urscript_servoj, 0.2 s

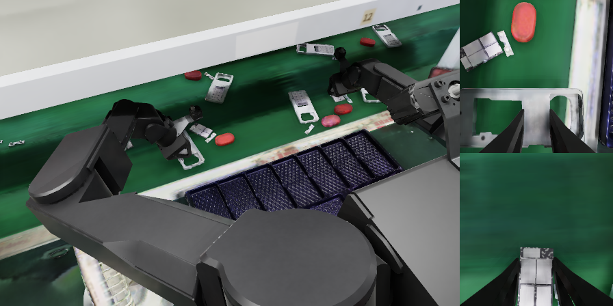R joints -41 30 34 -52 -44 -5 50, 614 -371 19, 54 -2 -84, -3 -100 0, 37. L joints 64 -32 -78 56 47 -57 -33, 524 170 58, 8 -45 -89, -99 -12 -3, 27. Camera -59 288 747, 59 -25 -77, -39 -92 0
servoj([-0.7201, 0.5303, 0.5848, -0.9042, -0.7689, -0.0948, 0.8640]) # right
rq_move(160) # right
servoj([1.1088, -0.5639, -1.3645, 0.9714, 0.8143, -0.9863, -0.5712]) # left
rq_move(187) # left

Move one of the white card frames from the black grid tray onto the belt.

servoj([-0.7163, 0.5314, 0.5825, -0.9063, -0.7755, -0.0858, 0.8624]) # right
rq_move(170) # right
servoj([1.1268, -0.5370, -1.3533, 0.8399, 0.7631, -1.0170, -0.4784]) # left
rq_move(201) # left
